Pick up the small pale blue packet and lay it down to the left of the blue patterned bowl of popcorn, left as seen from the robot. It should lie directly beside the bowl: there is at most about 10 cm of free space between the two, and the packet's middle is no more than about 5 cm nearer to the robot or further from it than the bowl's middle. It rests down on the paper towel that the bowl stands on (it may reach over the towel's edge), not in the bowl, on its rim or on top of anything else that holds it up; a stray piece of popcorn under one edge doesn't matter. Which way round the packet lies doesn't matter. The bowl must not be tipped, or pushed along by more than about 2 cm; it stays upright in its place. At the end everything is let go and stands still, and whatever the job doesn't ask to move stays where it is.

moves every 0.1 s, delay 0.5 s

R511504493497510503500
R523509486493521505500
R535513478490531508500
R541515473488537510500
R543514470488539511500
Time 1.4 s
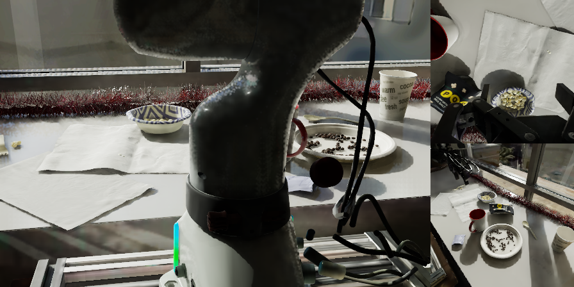C520 R485533462494599508404497473088e513429345

R541513469488540511500
R540512468488540511500
R538511468488541512500
R537511468488541512500
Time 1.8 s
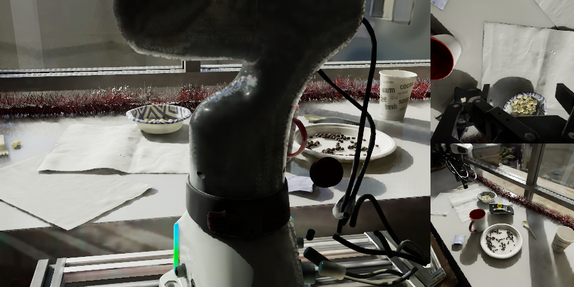C520 R491536459492600504401492492088e512429345

R537511469488541512500
R537511469488541512500
R536512470488541512500
R536512471488541512500
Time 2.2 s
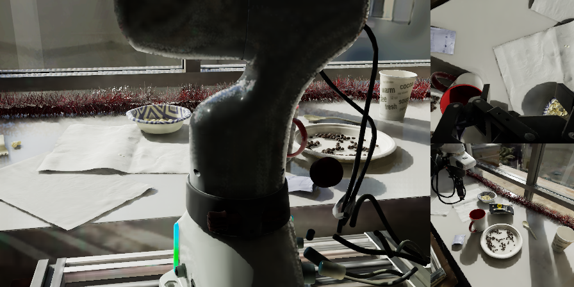C520 R505541452482598496407484532088e510430343

R536513472487541512500
R536514473487541512500
R536514474487540512500
R536515474487540513500
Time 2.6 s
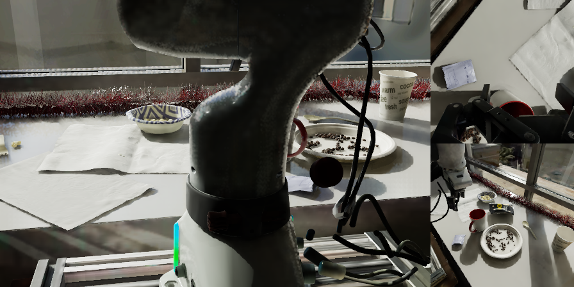C520 R518545444470595495429481568088e507430343

R537515475486541513500
R538516476486541513500
R539517477486541513500
R530522482490529510500
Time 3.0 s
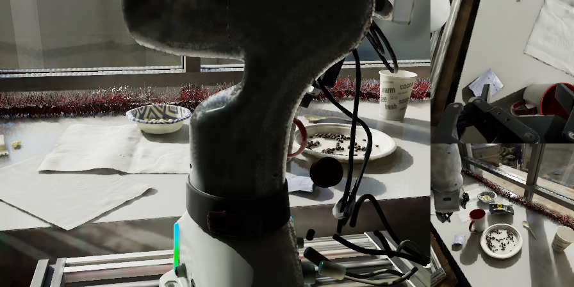C520 R530550435459591499464485592088e505429345

R522527486493518507500
R513521493496509504500
R509514498498505502500
R507506502
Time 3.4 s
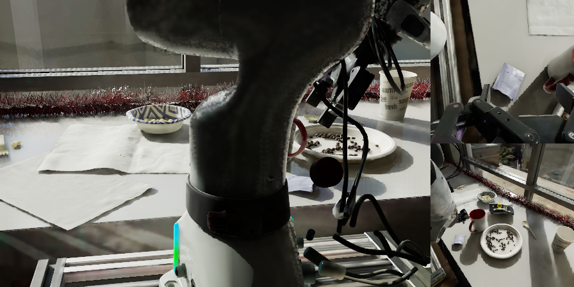C520 R541555427451587507504494600088e507427352

R506501504
R505499504
R504499504
R503500503
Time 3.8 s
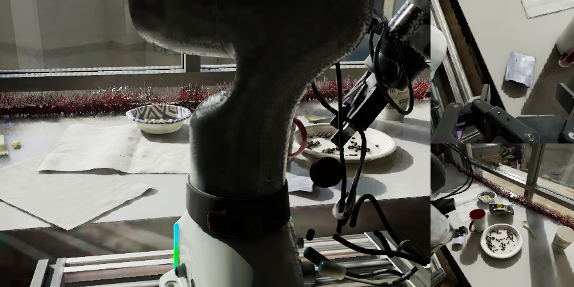C520 R547562422447584510523503597088e511425360

R502500501
hold
hold
hold
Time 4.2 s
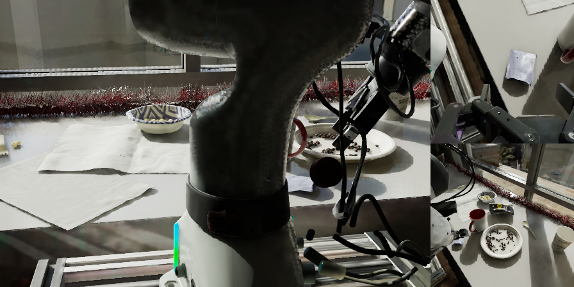C520 R547563422446584510524504597088e513425362

hold
R495511501500505501500
R490521503501510502500
R482536504501515504500
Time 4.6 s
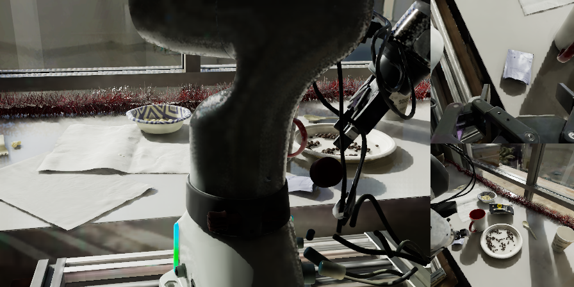C520 R548563423446584512525503597088e513425362

R475547503501518505500
R471549503499512504500
R471548503498506502500
R476538503497501500500
R480530503497499500500
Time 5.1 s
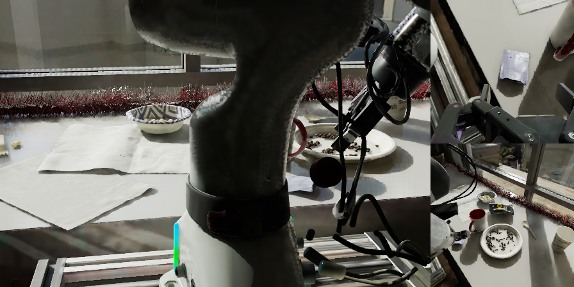C520 R548565424446583517532501595088e514425365

R487518501497498500500
R491510501
R495504502
R497500503
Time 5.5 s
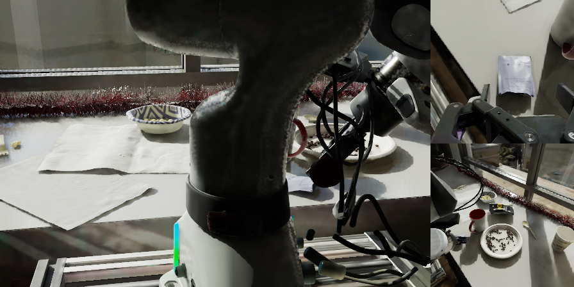C520 R541578426446580526545501589088e520426375

R497499504
R496499504
R496500503
R497500502
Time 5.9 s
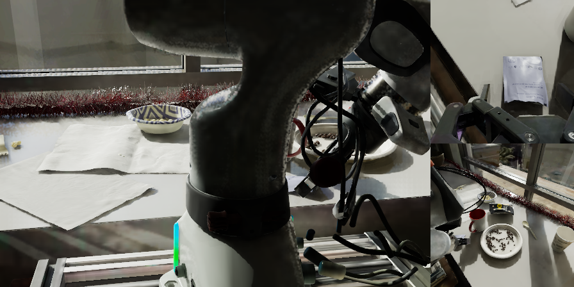C520 R538584426446580524544503590088e523427384

R498500501
hold
hold
hold
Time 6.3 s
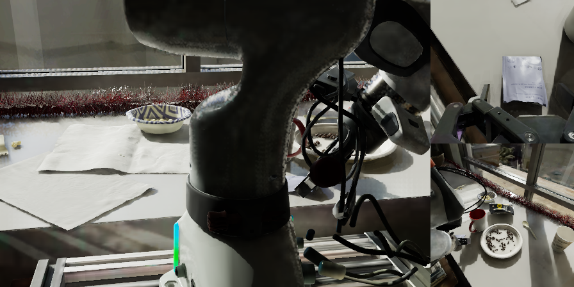C520 R538584426446581524544503590088e523427384

R499499500500501500460
R500499499500501500460
R499498499500501500460
R499498499500501500460
R499498499500500500460
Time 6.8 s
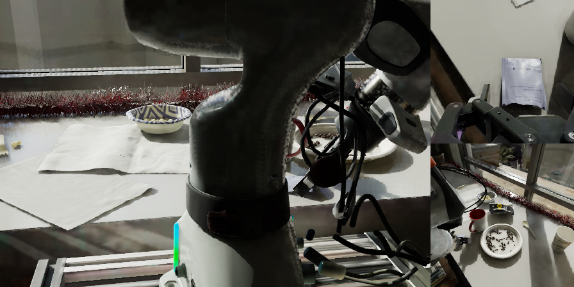C520 R537584427446581523543503590088e522427384

R499498499500500500460
R499499499500500500460
R499499499500500500460
R499499499500500500460
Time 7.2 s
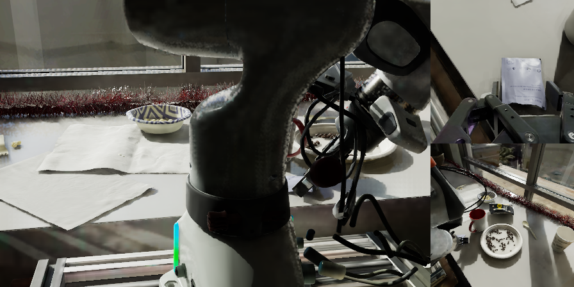C520 R537584427446581523543503590062e522427384

hold
hold
hold
hold
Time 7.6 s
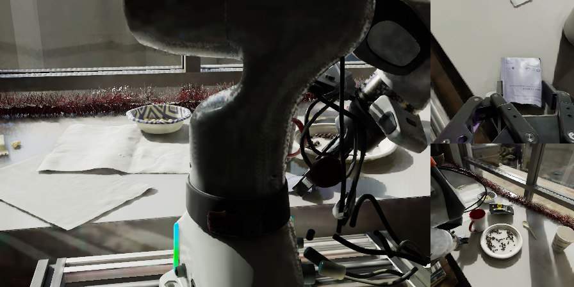C520 R537584427446581524544503590056e522427384

hold
hold
hold
hold
R500489498
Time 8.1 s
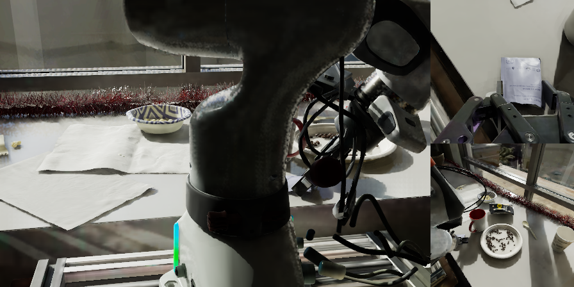C520 R537584427446581524544503590056e522427384

R500478498
R499458500
R497441502503502501490
R480428508504496502490
R465421514505489502490
R443436521504482501490
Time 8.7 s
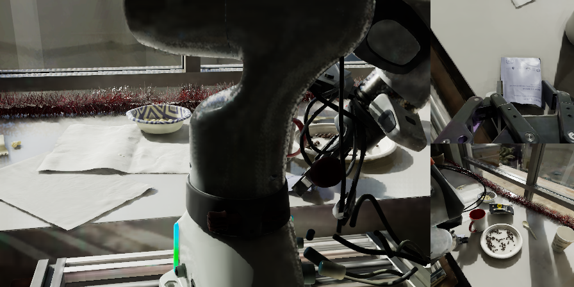C520 R537583426446581522543504590056e521426381

R428454524502479501490
R417475526500477501490
R412490527499475502490
R410497532499475504490
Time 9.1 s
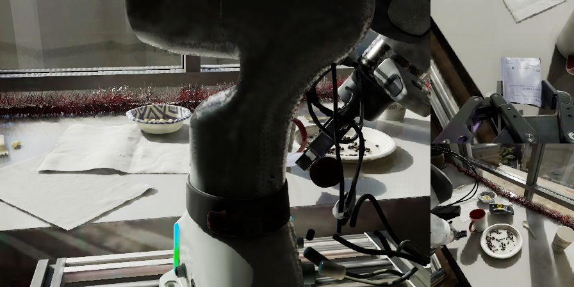C520 R536570427446582519539505592056e514425363

R413502536498476504490
R419506543498477503490
R422510549497478503490
R424514555497485503490
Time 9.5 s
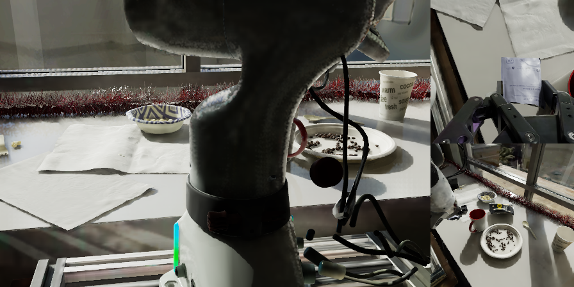C520 R518556435445583510519501598056e505428347

R425519559497491503490
R425523561496495503490
R425525562496497503490
R423525563496498503490
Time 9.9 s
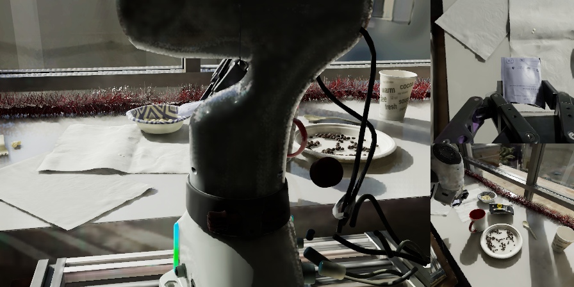C520 R493554444443582497495500600056e509427353

R422526564496499503490
R420527564497499503490
R419528563497500503490
R422535561497500503490
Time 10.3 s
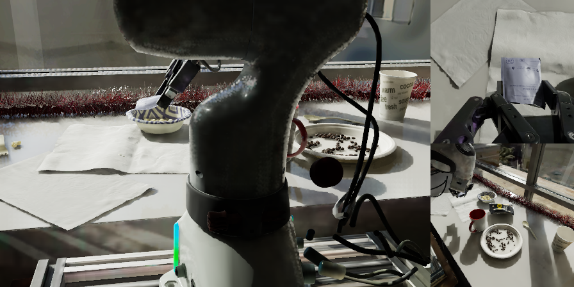C520 R472556459444583492485500599056e508425373

R424543558496500503490
R440553547496500503490
R454562537496501503490
R471559524497501503490
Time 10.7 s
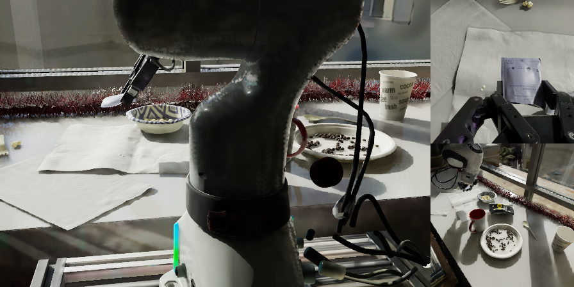C520 R452560475444583491484500599056e502428393

R481551514497500504490
R486535508498499504490
R487522505499499504490
R488513504500499504490
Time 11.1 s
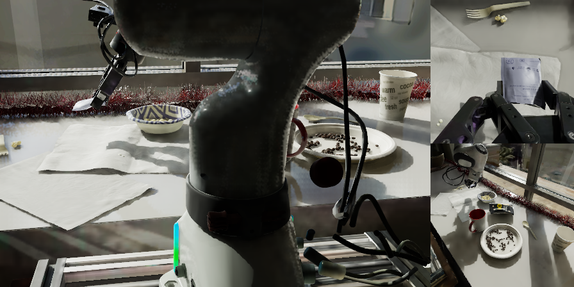C520 R435568489445583490484501599056e494435409

R488510502500499504490
R488510501500498504490
R489511500500498504490
R490511500500498504490
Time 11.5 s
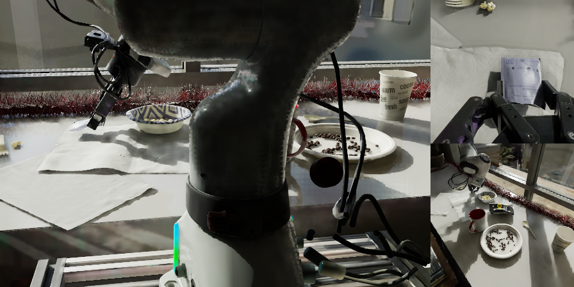C520 R432579493445583489485503599056e490442420

R493509500
R496505500
R498501500
R499497500
